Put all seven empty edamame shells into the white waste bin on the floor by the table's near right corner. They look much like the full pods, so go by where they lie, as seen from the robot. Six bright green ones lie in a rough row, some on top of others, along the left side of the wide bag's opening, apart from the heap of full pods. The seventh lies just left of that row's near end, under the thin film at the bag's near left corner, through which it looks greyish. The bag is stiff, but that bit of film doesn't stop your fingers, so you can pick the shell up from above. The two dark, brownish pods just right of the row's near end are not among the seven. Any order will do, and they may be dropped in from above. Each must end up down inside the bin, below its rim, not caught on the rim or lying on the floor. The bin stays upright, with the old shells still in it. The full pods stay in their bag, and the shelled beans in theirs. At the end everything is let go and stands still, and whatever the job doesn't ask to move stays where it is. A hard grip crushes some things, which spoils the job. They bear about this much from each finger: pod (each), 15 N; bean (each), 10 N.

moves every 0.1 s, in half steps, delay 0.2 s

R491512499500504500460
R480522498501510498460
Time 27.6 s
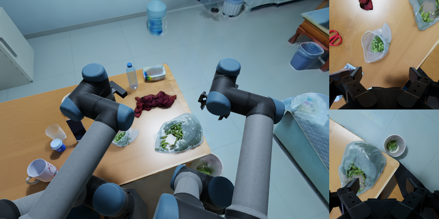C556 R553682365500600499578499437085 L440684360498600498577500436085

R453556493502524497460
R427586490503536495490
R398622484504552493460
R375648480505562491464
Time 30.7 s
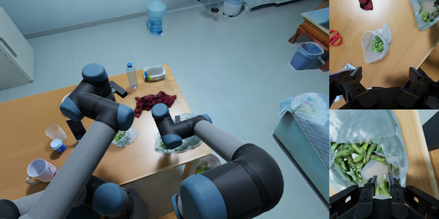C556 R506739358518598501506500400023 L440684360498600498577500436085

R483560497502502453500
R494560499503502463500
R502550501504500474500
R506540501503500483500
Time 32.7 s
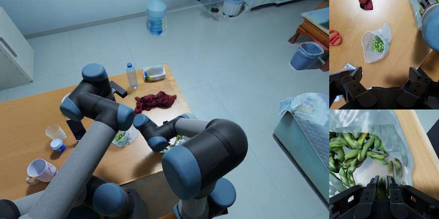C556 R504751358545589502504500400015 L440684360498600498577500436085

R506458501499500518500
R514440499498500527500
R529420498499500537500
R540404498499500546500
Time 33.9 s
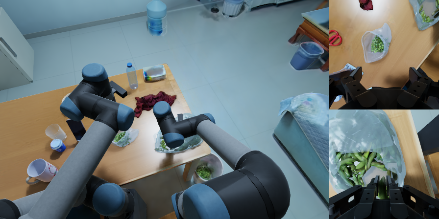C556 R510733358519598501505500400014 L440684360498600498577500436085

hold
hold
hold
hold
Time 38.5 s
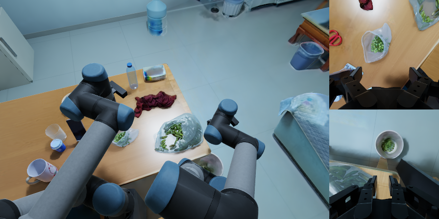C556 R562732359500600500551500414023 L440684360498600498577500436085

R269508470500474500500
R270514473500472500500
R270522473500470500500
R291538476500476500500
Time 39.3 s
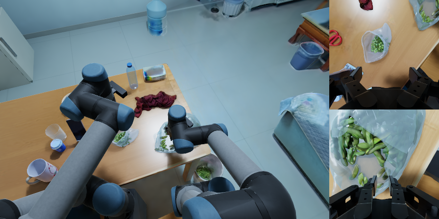C556 R509737354500600500568500427023 L440684360498600498577500436085

R457526493
R479514497
R489508498
R497504498
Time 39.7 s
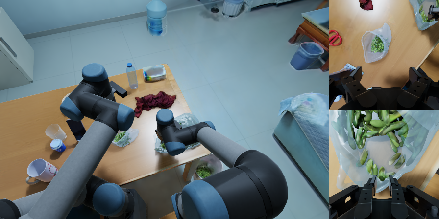C556 R499742352500600500570500429023 L440684360498600498577500436085

hold
hold
hold
hold
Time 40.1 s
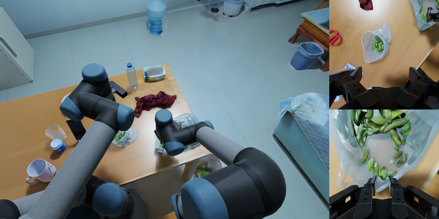C556 R498742352500600500570500429023 L440684360498600498577500436085

R500506500
R500514500
R498530499
R499544497
R499546497
R500544496500498500500
R502532497
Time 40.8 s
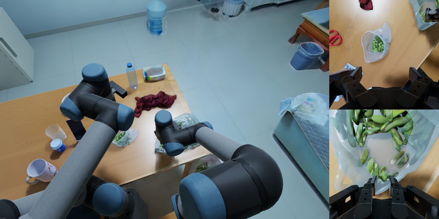C556 R498745352500600500570500429023 L440684360498600498577500436085

R502520497
R501512498
R501506498
R501504498
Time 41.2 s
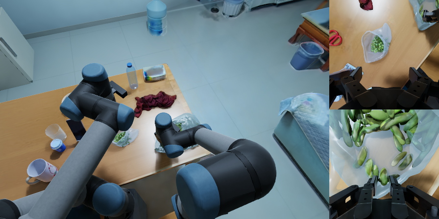C556 R498749352500600500570500429023 L440684360498600498577500436085

hold
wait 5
R500500500500500500491
R500500500500500500491
R500500500500500500491
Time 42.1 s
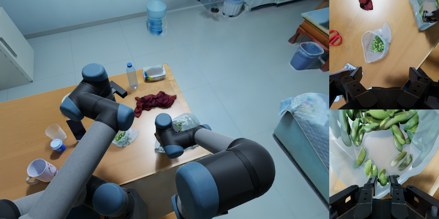C556 R498750352500600500571500429023 L440684360498600498577500436085

hold
R500488500
R500478500
R509458501
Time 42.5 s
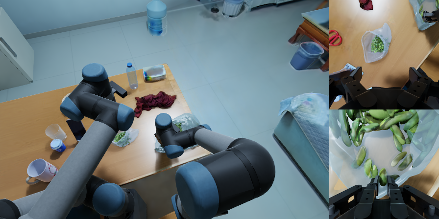C556 R498750352500600500571500429014 L440684360498600498577500436085

R517440503
R529422506
R541408506
R541414506
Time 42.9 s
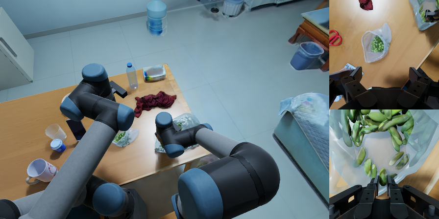C556 R499746352500600499571499429014 L440684360498600498577500436085

R536426505
R526448504
R514466504
R508480502
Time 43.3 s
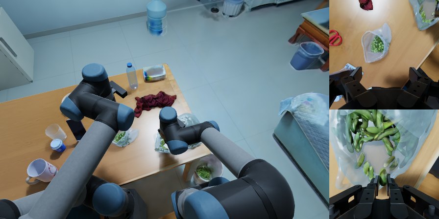C556 R503737352500600499571499429014 L440684360498600498577500436085

R502488504
R501492503
R501494503
R501496503
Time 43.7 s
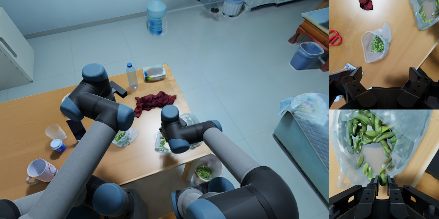C556 R505734352500600499571499429014 L440684360498600498577500436085

R501496503
hold
hold
hold
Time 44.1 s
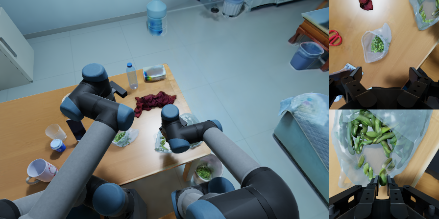C556 R505733352500600500571500429014 L440684360498600498577500436085

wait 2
R513502501500502500500
R527502502
R567500505500508500500
R602502504500512500500
R647500508500516500500
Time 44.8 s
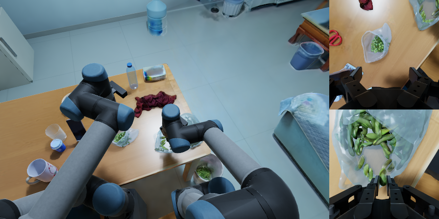C556 R506733353500600500570500429014 L440684360498600498577500436085

R680500509500520500500
R704500509500522500500
R718502508499524502500
R723502508499524502500
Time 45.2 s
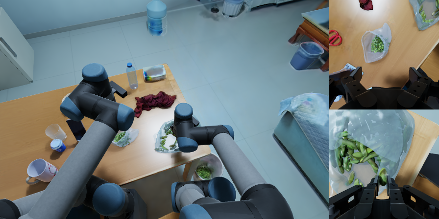C556 R522733355500600500566500425014 L440684360498600498577500436085

R725502508499524502500
R725502508499524502500
R726502506500524500500
R712502507500522500500
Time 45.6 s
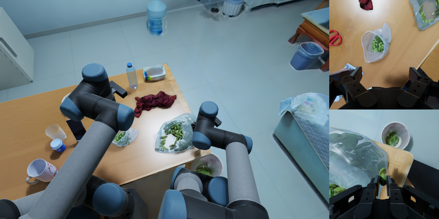C556 R549732357500600500558500419014 L440684360498600498577500436085

R699500506500522500500
R659500506500518500500
R625500504500514500500
R582500502500508500500
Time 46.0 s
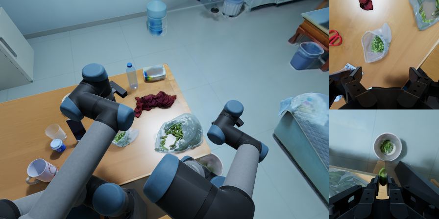C556 R574732358500600500550500413014 L440684360498600498577500436085

R550500502
R527502502
R513502501
R506502501
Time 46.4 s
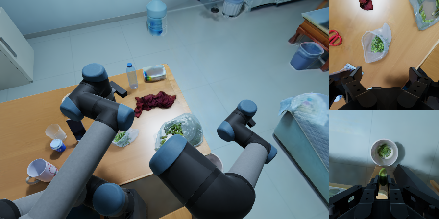C556 R586732358500600500546500411014 L440684360498600498577500436085

hold
hold
hold
hold
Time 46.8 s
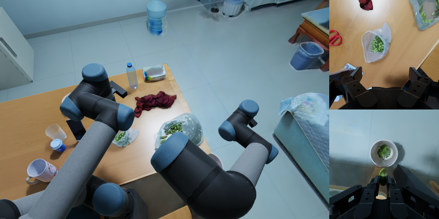C556 R587732358500600500546500411014 L440684360498600498577500436085

hold
R497498501500500500508
R497496501500500500508
R482496499500502500508
R470496496500504500508
R432498493499506497500
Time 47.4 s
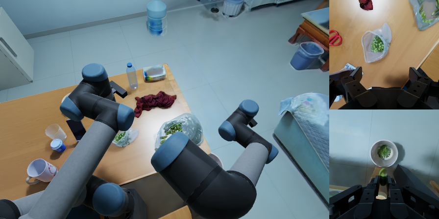C556 R587732358500600500546500411018 L440684360498600498577500436085

R398500488499508497500
R354504484500512496500
R321504480500514496500
R298506476500518496500
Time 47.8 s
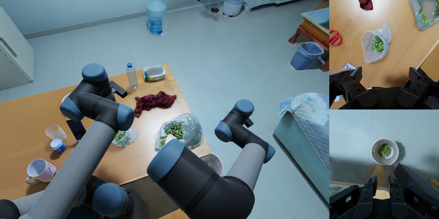C556 R581732358501600501544500410022 L440684360498600498577500436085

R286506473500518496500
R278506471501520494500
R274508469501520494500
R274508469501520494500
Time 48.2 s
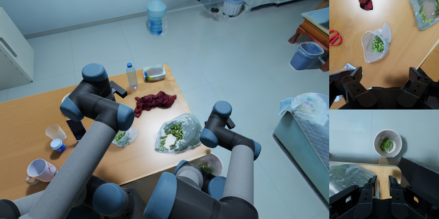C556 R558732357503600501538500408022 L440684360498600498577500436085

R273508471503520495500
R273506471503518495500
R272504473503518495500
R274516474502520492500
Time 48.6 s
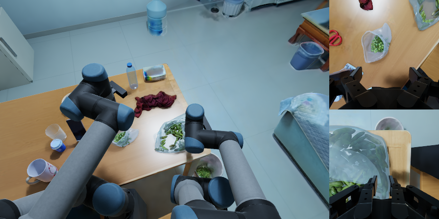C556 R531733354506600501530499405022 L440684360498600498577500436085

R274528474502520492500
R298552476501518494500
R320574478502514497500
R364574482502510497500
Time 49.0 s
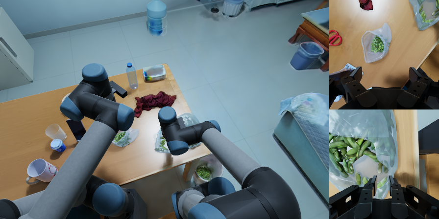C556 R504734351508600502523500403022 L440684360498600498577500436085

R399568487501508498500
R438548491
R464530495
R483516497
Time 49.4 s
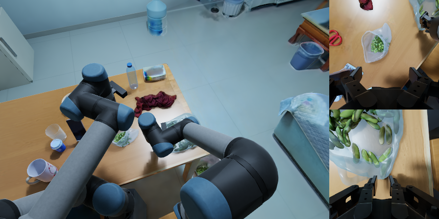C556 R486742349510599502518500402022 L440684360498600498577500436085

R492508498
R496504500
hold
hold
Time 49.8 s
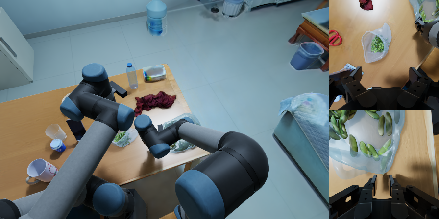C556 R483745348510599502517500401022 L440684360498600498577500436085

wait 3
R504506500
R506512501
R511528502
R516544500
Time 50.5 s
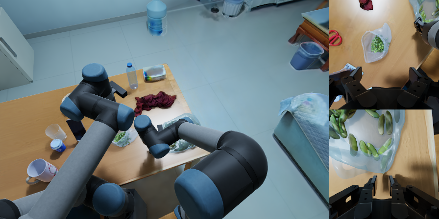C556 R483745349510599502517500401022 L440684360498600498577500436085

R516546500
R516544500
R513532498
R508522498
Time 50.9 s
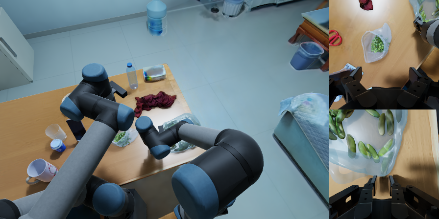C556 R484749349510599502517500401022 L440684360498600498577500436085

R506514497
R504508498
R504506498
R504504498
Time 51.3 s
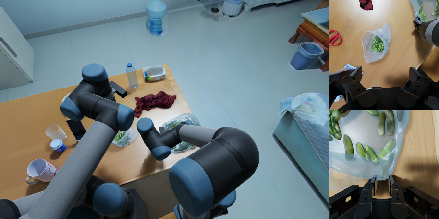C556 R485752349510599502517500401022 L440684360498600498577500436085

R504504498
R503502499
hold
hold
